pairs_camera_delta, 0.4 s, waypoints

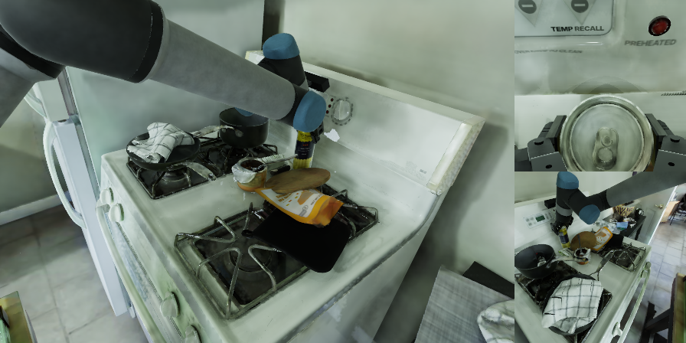R 148 -110 871, 34 58 74, 61 46 -65, 53. Camera 497, 6 -84 -54

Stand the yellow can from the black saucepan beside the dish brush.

position x=-1 y=+1 z=-1 rotation rx=+0.0 ry=+0.0 rz=+0.1 grip=+31
